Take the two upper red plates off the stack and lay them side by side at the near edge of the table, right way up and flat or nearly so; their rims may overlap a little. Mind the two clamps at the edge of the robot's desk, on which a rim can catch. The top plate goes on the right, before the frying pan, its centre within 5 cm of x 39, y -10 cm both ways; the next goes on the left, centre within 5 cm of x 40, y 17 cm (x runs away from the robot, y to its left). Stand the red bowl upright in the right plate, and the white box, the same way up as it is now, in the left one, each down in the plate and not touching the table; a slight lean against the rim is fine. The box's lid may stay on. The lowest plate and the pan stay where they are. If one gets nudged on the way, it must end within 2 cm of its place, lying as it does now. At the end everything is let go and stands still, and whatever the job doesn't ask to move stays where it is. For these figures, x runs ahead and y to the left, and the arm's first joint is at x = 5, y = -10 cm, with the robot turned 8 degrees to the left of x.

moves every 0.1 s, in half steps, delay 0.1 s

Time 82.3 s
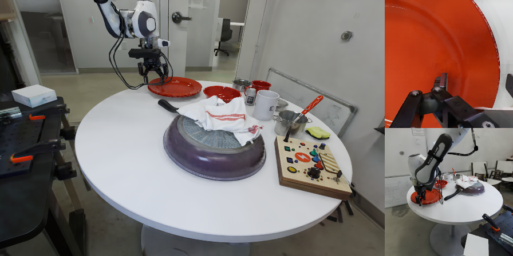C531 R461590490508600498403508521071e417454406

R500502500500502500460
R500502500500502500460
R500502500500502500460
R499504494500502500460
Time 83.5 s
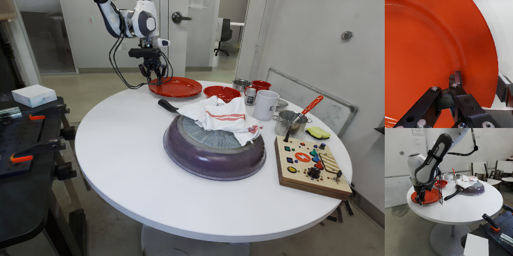C531 R461590490509600498403509522044e417454406

R491470491
R487460491
R479456492
R471452495
R464454500
R456458503498498502460
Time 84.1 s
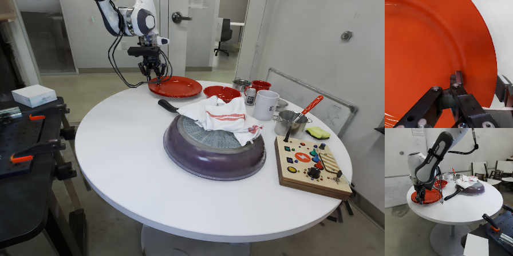C531 R461588490509600498403509522041e416452406

R452466505498498502460
R450470505498498502460
R454474505498498502460
R458476504498498502461
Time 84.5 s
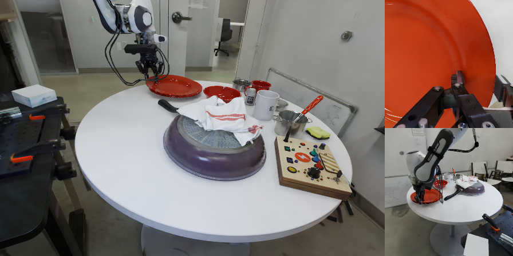C531 R457586491510600498403510522039e414450405

R464480502
R468482501
R470484501498498504524
R472484501498498504524
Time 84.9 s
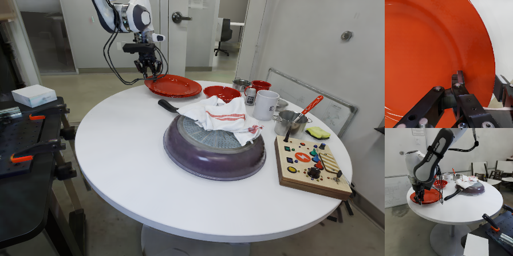C531 R456585491510600498403510523038e413449406

R472484501498498504524
R474480503500498502517
R481476506500498502509
R485476506
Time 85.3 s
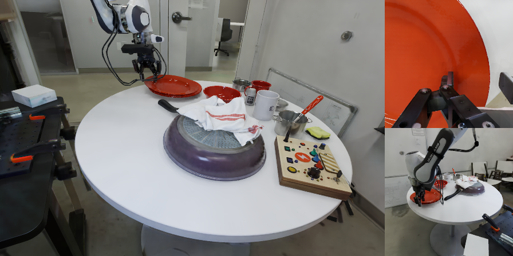C531 R454586490509600498403509522061e413449406

R492478501
R496484496
R497492494
R497498494
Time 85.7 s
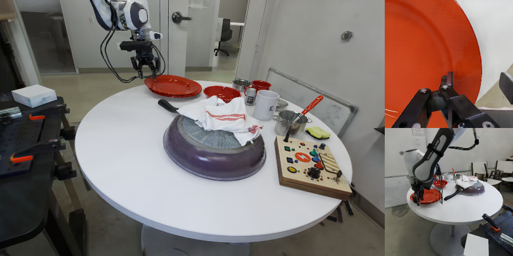C531 R453583491509600499403509522062e412447405

R498502496
R500504498
R502506500496498484500
R506508501493498469500
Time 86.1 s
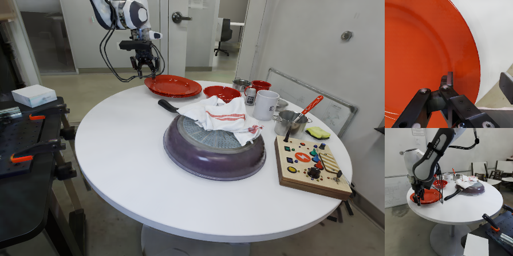C531 R452583491509600498403509522062e411447405

R506504503491498453500
R503496508490498443500
R501490510492498441494
R503486510492496441494
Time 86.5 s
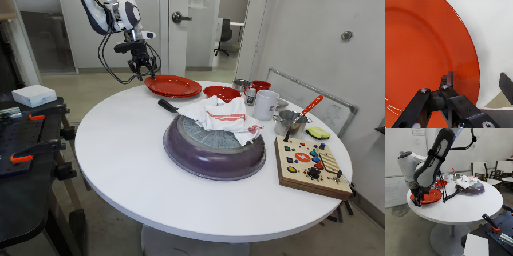C531 R452584490528596491407529521061e404446411

R509488505492496441493
R514490503490498439500
R517494504490498439495
R517502508490496439500
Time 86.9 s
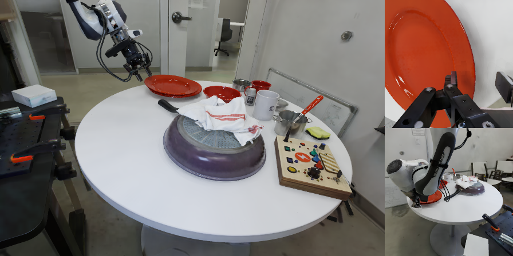C531 R451582489553584486418555519053e391447417

R520510514490494439495
R522514520490494439500
R523514528493492454500
R523516532499492470500
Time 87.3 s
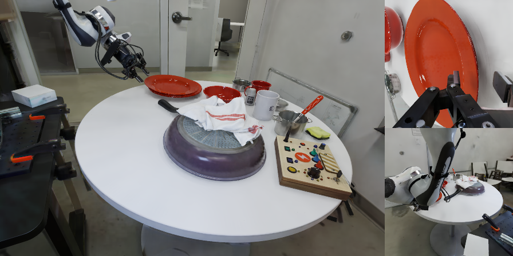C531 R451581486573565480436576515047e381450423

R524512534500492484460
R525506530503492490460
R521504528501492492460
R515506527501492492464
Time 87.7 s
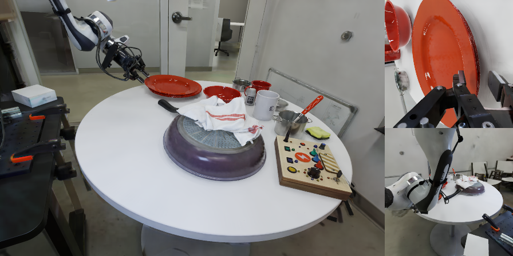C531 R453582487578560479442580514031e378454425

R508510523501494494473
R504512516502496496483
R501508510500498498491
R501504506500498500494
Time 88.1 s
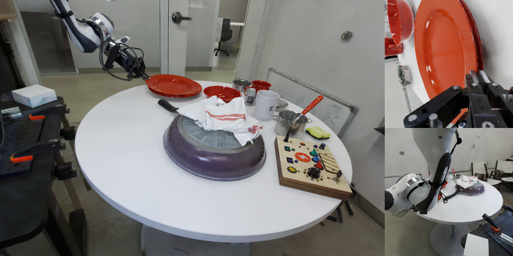C531 R454583490580557482444582512006e378456426

R498502502500498502494
R496500500500500502494
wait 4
R494480499
R492460499
R492426497
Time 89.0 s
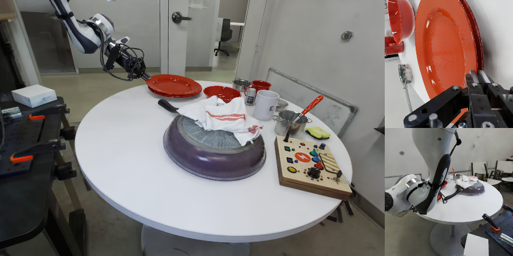C531 R455583491580557482445582512006e377456426

R493394495
R495366486
R495350476
R489344469494502503500
